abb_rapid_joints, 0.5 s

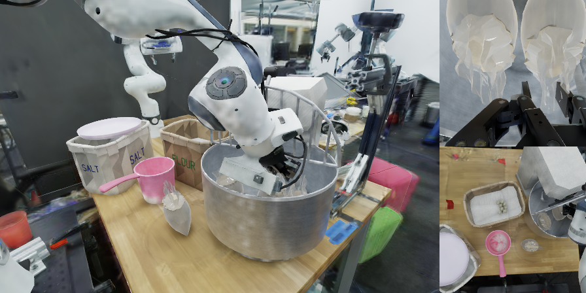R joints 8 24 -25 -119 87 157 -102, 648 -191 194, 61 9 -79, -16 99 -1, 35. Camera 218 -506 508, 54 74 -40, 80 -60 -4
MoveAbsJ [7.5,23.7,-24.6,-119.1,87.1,157.4,-101.7], vmax, fine, tool0;
g_MoveTo 34.8;

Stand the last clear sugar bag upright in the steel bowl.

MoveAbsJ [9.2,8.6,-26.5,-131.1,71.5,157.8,-96.0], vmax, fine, tool0;
g_MoveTo 48.2;
